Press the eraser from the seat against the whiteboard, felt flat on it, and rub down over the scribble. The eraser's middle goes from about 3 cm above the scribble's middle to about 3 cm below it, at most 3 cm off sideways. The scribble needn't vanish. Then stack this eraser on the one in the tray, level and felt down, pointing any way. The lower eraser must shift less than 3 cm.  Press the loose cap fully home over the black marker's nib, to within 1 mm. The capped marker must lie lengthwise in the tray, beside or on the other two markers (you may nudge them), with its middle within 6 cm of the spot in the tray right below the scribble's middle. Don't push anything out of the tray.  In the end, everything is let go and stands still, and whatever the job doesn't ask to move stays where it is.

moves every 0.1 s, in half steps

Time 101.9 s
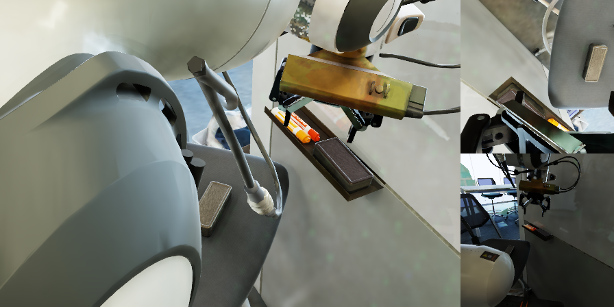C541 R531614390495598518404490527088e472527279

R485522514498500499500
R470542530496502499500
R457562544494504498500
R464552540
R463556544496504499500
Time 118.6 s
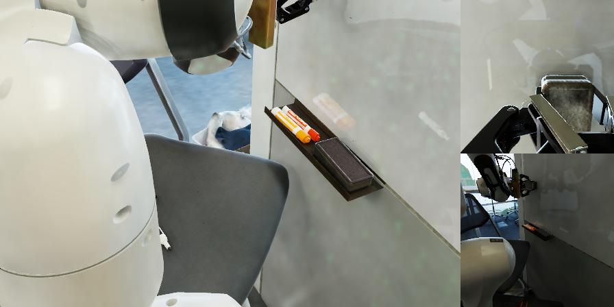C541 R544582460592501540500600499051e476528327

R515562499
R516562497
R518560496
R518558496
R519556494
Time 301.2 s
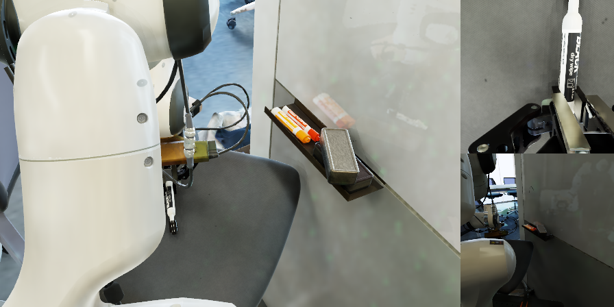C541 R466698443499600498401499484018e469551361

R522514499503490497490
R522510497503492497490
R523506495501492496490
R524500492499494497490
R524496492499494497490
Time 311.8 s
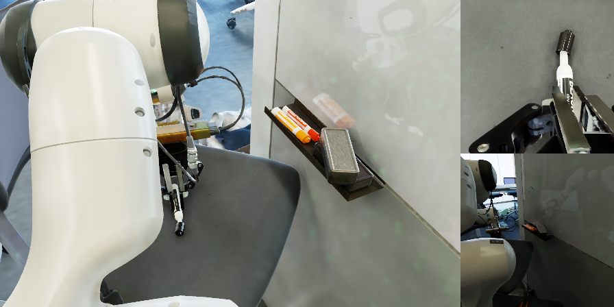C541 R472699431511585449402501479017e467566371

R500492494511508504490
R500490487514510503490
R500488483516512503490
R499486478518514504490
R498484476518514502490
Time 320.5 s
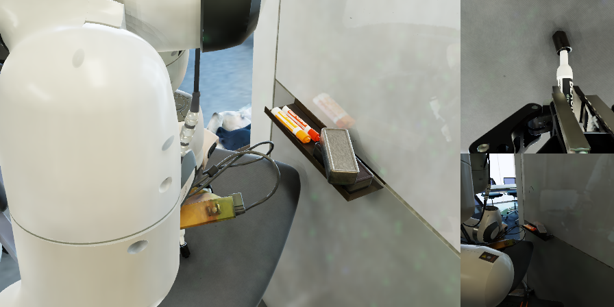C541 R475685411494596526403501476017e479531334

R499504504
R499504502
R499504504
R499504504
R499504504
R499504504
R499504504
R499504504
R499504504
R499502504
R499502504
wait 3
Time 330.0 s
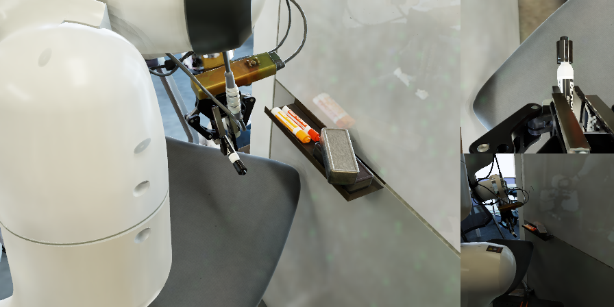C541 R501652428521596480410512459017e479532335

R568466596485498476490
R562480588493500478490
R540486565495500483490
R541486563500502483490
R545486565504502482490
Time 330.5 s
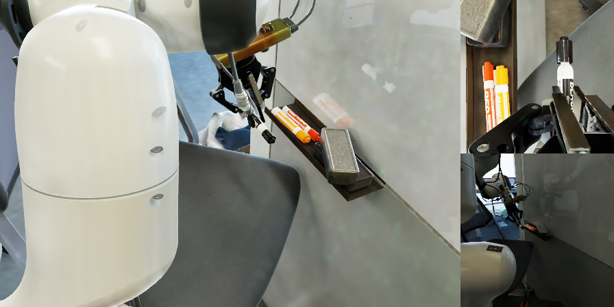C541 R514647442534591478412523458017e480539347

R552484569507502479490
R539488556506502483490
R544504554506500483490
R547516553507500481490
R551524554509500482490
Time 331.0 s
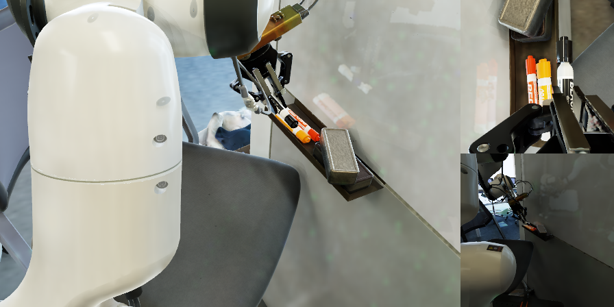C541 R526646450546587482416535459017e481543352

R533522546508500488490
R526526541508500490490
R521526537507498492490
R520526535507498492490
R516526531507498492490
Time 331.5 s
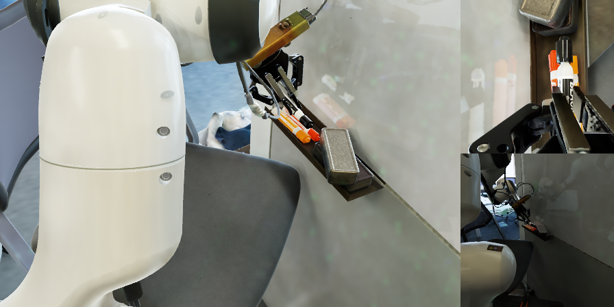C541 R533650455552584484418543461017e482547356

R511522527506498494490
R506518525506498496490
R498516523
R495518520
R491520518
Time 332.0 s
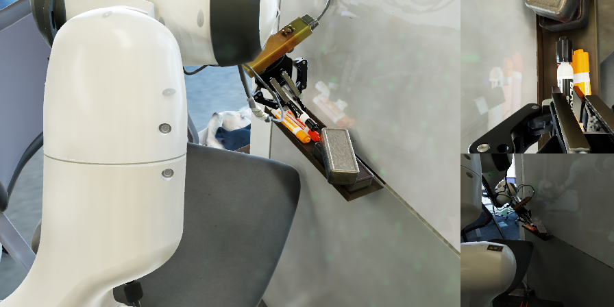C541 R536653456554583485420545461017e483549358

R491524518
R492520516
R492514516
R490508516
R490504516
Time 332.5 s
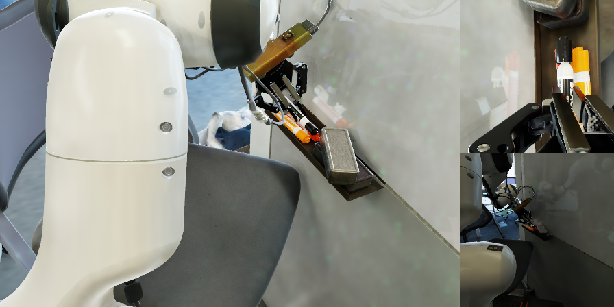C541 R536656456554583485420545461017e483550359

R490504516
R490504516
R492504512
R493504508
R497504503
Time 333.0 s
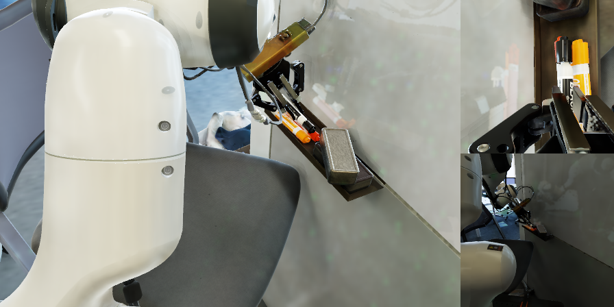C541 R535656458554583487420546461017e482550360

hold
hold
hold
hold
hold
hold
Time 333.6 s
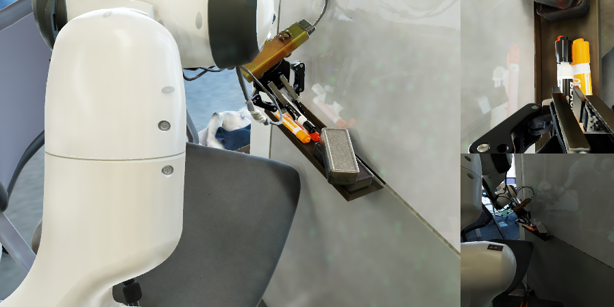C541 R535656458554583487420546461017e482550360

R496500499501502503514
R496500499501502503514
R498500499500502500514
R498500499500500500505
R497502497
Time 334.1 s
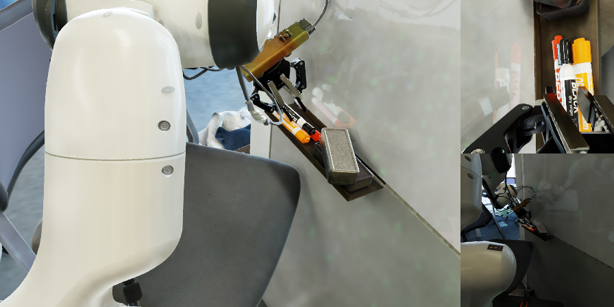C541 R535656459554583487420546462031e482550360

R497502497
R497502497
hold
hold
hold
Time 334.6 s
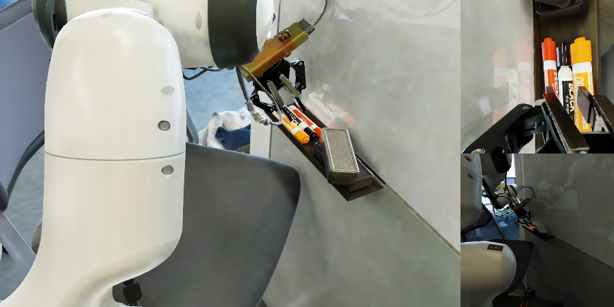C541 R535656459554583487420546462030e482550360

hold
R492484499
R485468501
R469448508
R459428513
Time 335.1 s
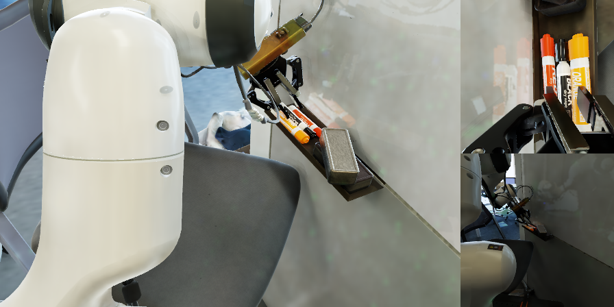C541 R533654460554583488420546462030e481550360

R445408523
R434400530
R430396536
R429398538
R453426526
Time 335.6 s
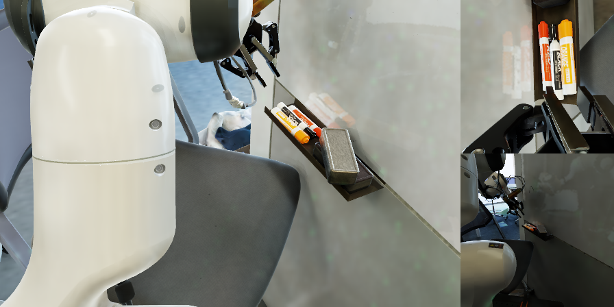C541 R520638466554583489420547463030e477549359

R478456515
R498480506493500502500
R508494501493500502500
R510496501493498502500
R510496501493498502500
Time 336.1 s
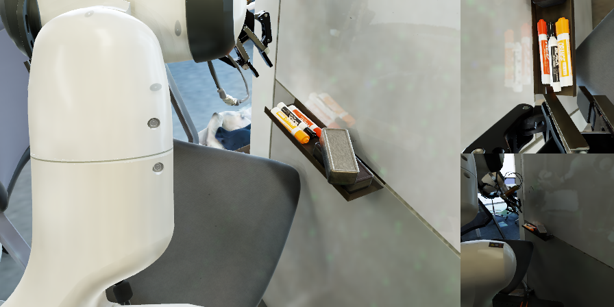C541 R517634467554583488420547463030e476549359

R508494501
R506494502
hold
hold
hold
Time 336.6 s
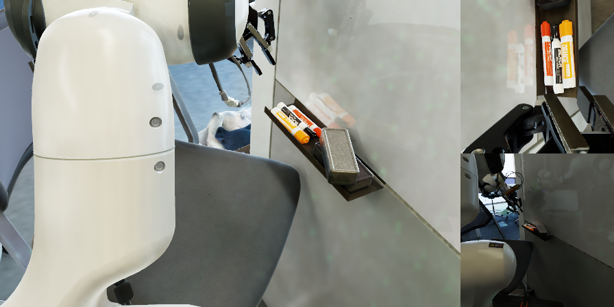C541 R519634468554583487420546462030e476550360

R496502499
hold
hold
hold
hold
R483514481506516500470
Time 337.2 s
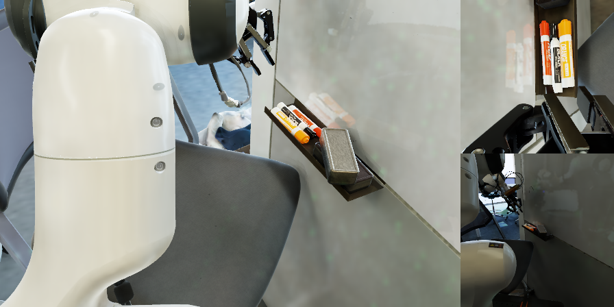C541 R518634468553583486419545462028e476550360

R464526464510532501470
R450538448516546502474
R441544439517552500484
R439544434519556500493
R437538427519556500500
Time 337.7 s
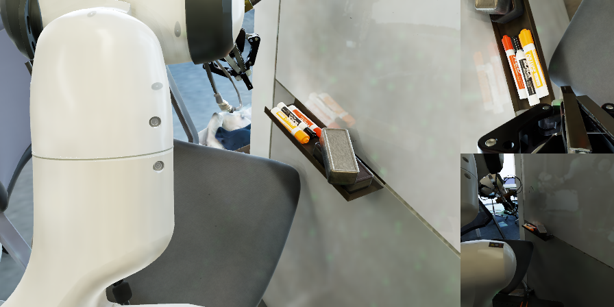C541 R509642461546586480411545489000e475550360

R445534423520558499500
R452532421520558499500
R461532418522558499500
R469536419522556499500
R482538419523556500500
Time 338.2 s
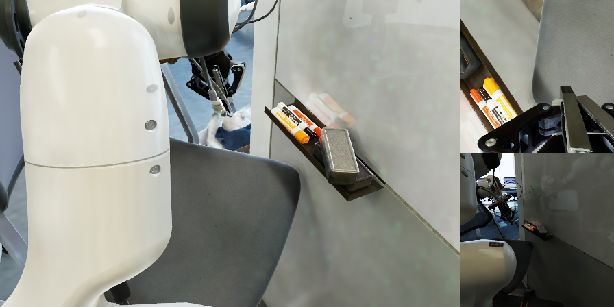C541 R501650450537589472413544524000e474546357

R491540418523556500500
R503542414525556501500
R512542413525558501500
R520542409525558501500
R522542408525558501500
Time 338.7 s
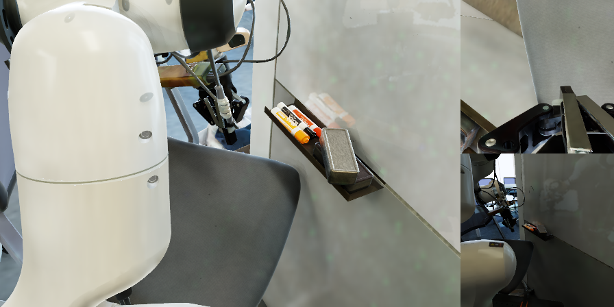C541 R502659438527592471427539556000e476541351

R525542407525558501500
R523542406525558501500
R520542407525558502500
R520542407525558502500
R520540409525558502500
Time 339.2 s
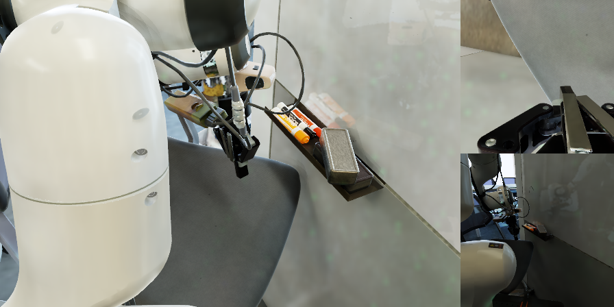C541 R507669424517595474451531581000e479537344

R520540409525558502500
R520540409525558502500
R521540412525560501500
R524540415525560501500
R527540418525560502500
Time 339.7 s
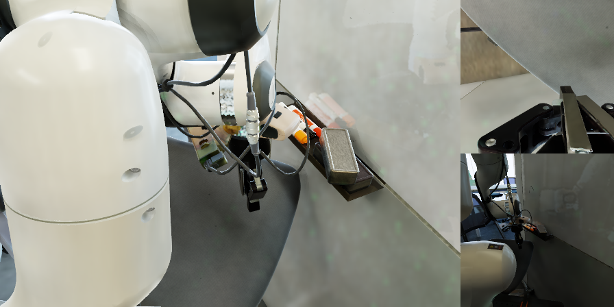C541 R512679411508598481482520596000e482534338

R533540425525560502500
R539540431523558502500
R546542438523558502500
R550542443523558502500
R552554449522556499500
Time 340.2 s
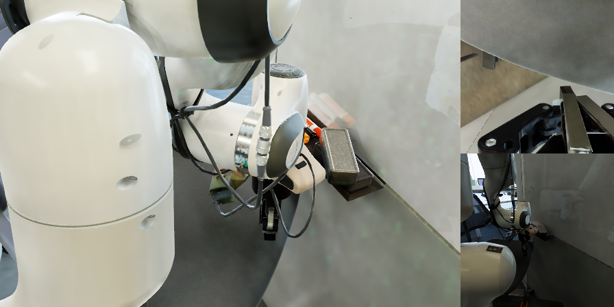C541 R520687401500600493516507598000e486534338

R553566453518554498500
R541578464513538498500
R526586475507522498500
R514584486505510498500
R511576493503504497500
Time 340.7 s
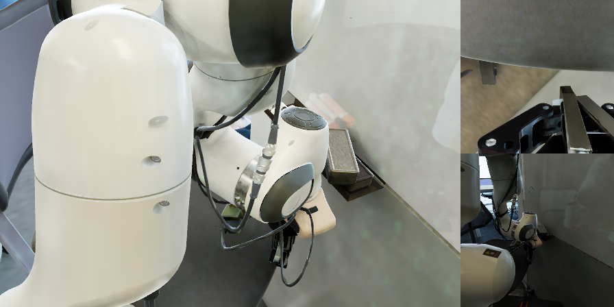C541 R525701395498600498535502594000e491539345

R511564498
R515542501
R516534502
R515528501
R515526499
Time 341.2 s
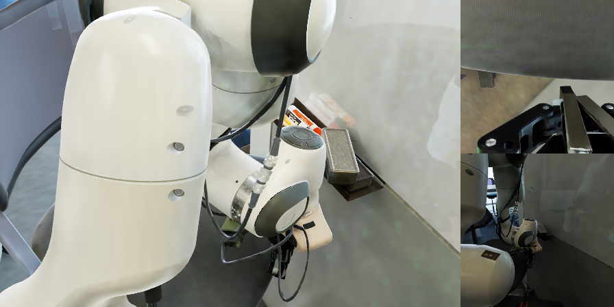C541 R525709396498600498536502593000e494545351

R513524498
R514522496
R514522496
R514522496
R514518496
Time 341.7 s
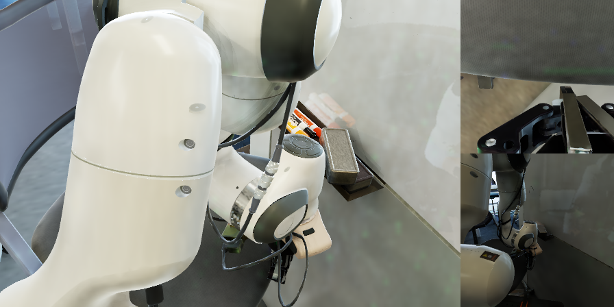C541 R525713396498600498536502593000e496548354

R514512496
R511506498
R511502498
R511500498
R510500495
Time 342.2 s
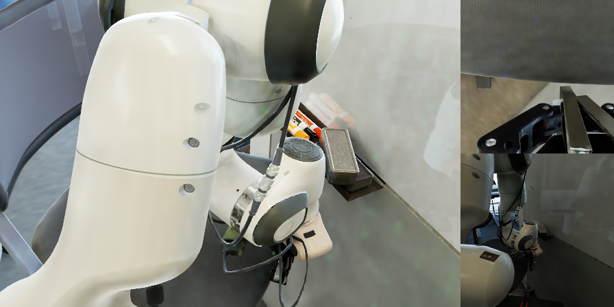C541 R526714396499600499536501593000e497549355

R506500494
R502500494
R498498495
R496498494
R495498496
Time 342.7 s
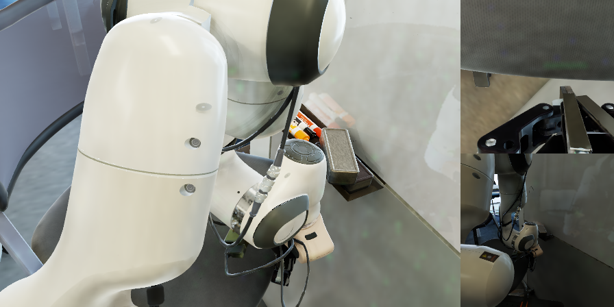C541 R527714395500600500536500593000e497549355

R497496497
R498496499
R500496500
R500496500
R500496500
R500496500
R500496500
R500496500
R500496500
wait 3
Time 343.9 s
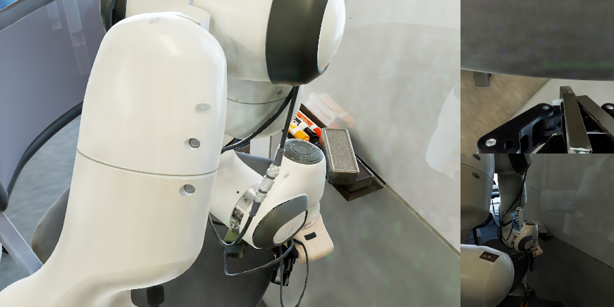C541 R527714395500600500536500593000e497549355

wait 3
R493500502
R485500505
R478500509
R471500511
R468500512
R468500512
R470500513
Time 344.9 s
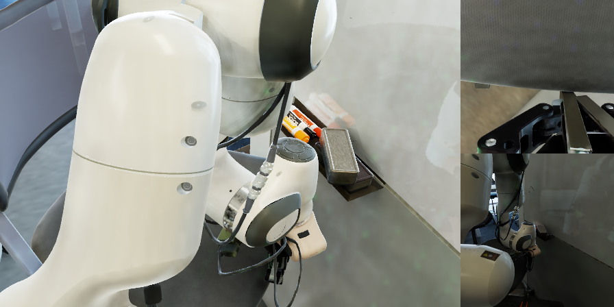C541 R524714396500600500535500594000e495549355

R463500514
R455500518
R448500520
R441500522
R434500525
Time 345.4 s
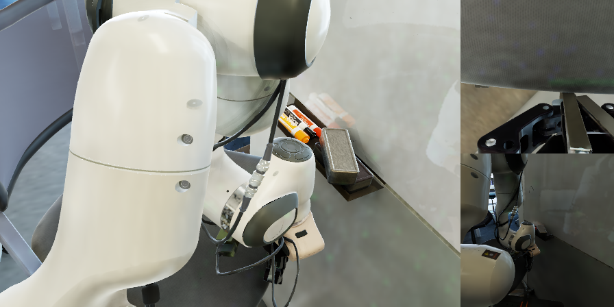C541 R524714396501600500535500594000e494549356

R429500528
R421500531
R416500534
R411502534
R409502535
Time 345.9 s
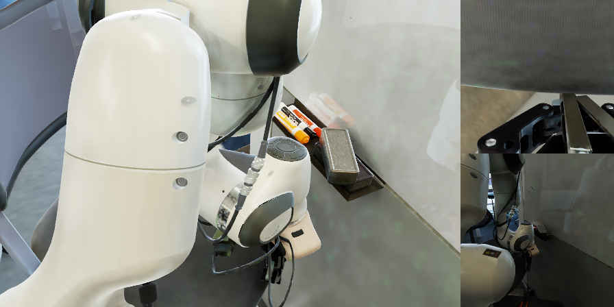C541 R523714396502600500536499593000e492549356

R406502538
R401502539
R400502541500498506500
R403502540500498506500
R407502539500498506500
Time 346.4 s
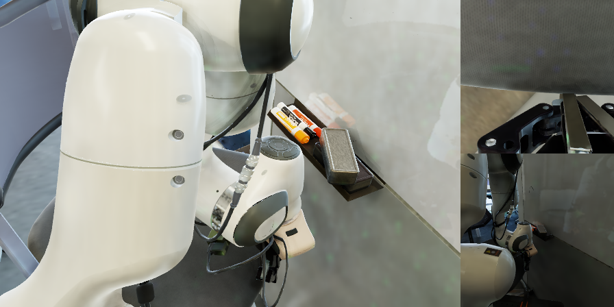C541 R521714397503600500536499593000e490549357

R413502537500500506500
R417502536500500506500
R420502535500500506500
R422502534500500506500
R422502534500498506500
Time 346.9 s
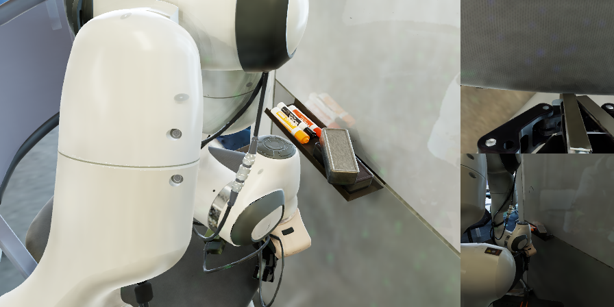C541 R520714397503600500536499593000e489549357

R422502534500498506500
R422502534500498506500
R424502534500498506500
R424502534500498506500
R424502534500498506500
R417502536500498506500
R412502539500498506500
R410502538499498508500
R405502540499500508500
R402502542501500509500
R402502543501498509500
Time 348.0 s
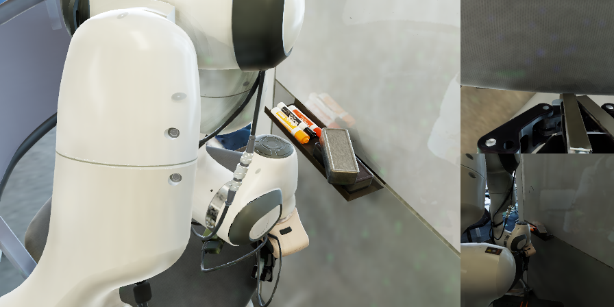C541 R519714398503600499536499593000e489549357

R404502542501498509500
R407502541499498508500
R407502539499498508500
R409502540499498508500
R412502539499500508500
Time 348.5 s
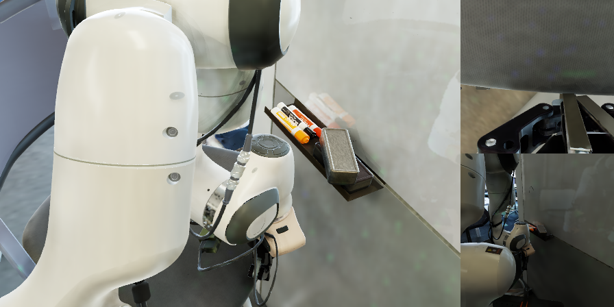C541 R518713398503600499536499593000e488549357

R414502537499500508500
R417502536499500508500
R417502536499498508500
R417502536499498508500
R417502536499498508500
R419502537499498508500
R419502537499498508500
R414502537499498508500
R409502540499498508500
R410502538499498508500
R412502539501498509500
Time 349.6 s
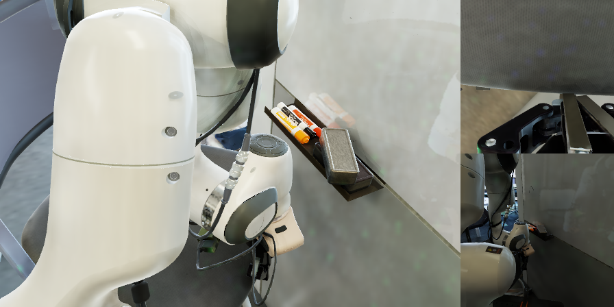C541 R517713398504600499536499593000e488549357

R412502539501498509500
R412502539501498509500
R437502528501498509500
R461500520501498509500
R485500512501498509500
R510500501499498508500
R525480496500498506500
R539462491500498506500
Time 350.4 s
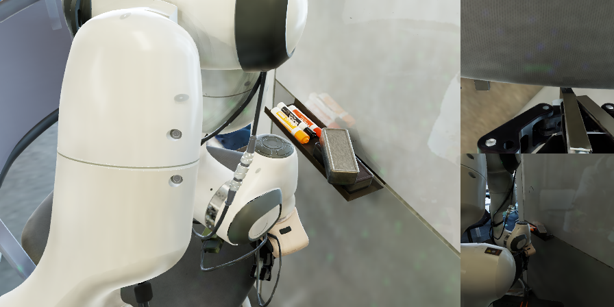C541 R519713398502600500536499593000e489547356

R530428494
R517398493
R499376496
R484366497
R464360500497500503540
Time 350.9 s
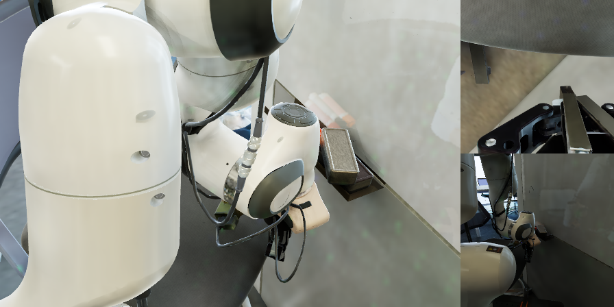C541 R524695399501600501534499594002e486537343

R453358500497502503540
R442356507497504501540
R437356511497506501540
R434356513497506501540
R438356514498506499540
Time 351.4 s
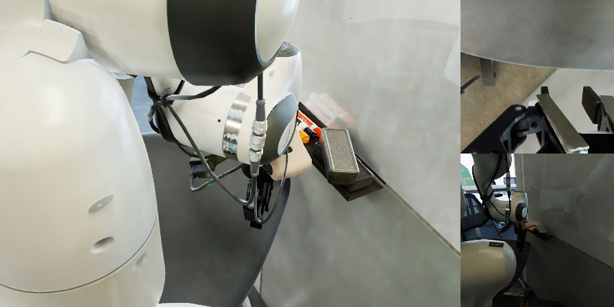C541 R512670403499600501534500594046e482527320

R441356515498504499539
R444356520497504497530
R464396517498504495521
R486438510496506494512
R505476504496506494500
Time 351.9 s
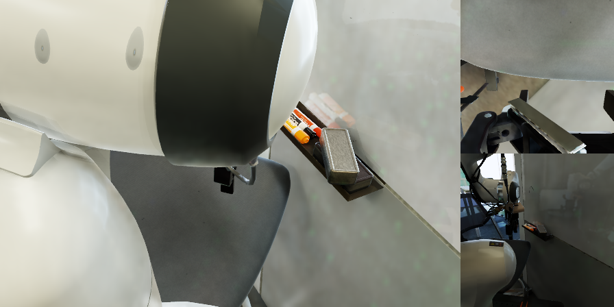C541 R502650405497600502533499594081e481524302

R515496501494506494500
R515502501494506494500
R515502501494506494500
R513500505494504494500
R510500508495504496500
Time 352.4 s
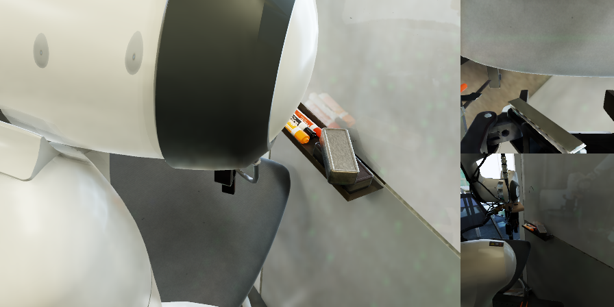C541 R503650404499600500535500594081e481524302

R507500509
R504502508
R501502504
hold
hold
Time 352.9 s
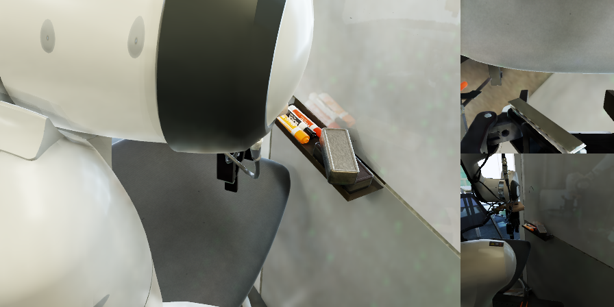C541 R504650406500600499536501593081e481524305

R496498499
R496498499
R497498497
R499498497
R499498497
R499498497
R499498497
R499498497
R499498497
R499498497
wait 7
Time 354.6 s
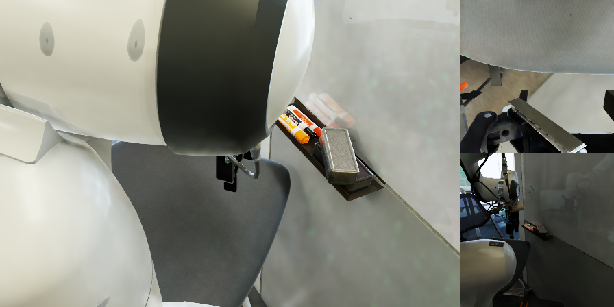C541 R504650405500600499536501593081e481524304

hold
hold
hold
hold
hold
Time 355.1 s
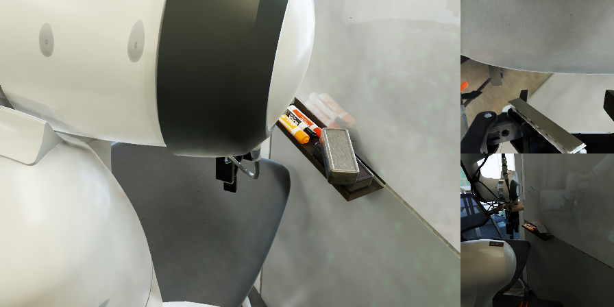C541 R504650405500600499536501593081e481524304

hold
hold
hold
hold
hold
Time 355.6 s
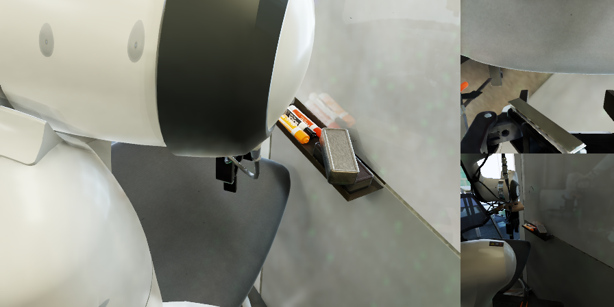C541 R504650405500600499536501593081e481524304

hold
hold
hold
hold
hold
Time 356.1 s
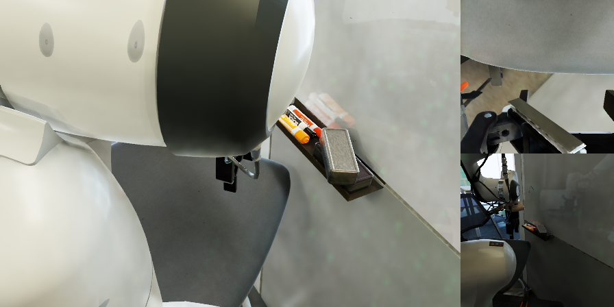C541 R504650405500600499536501593081e481524304

done
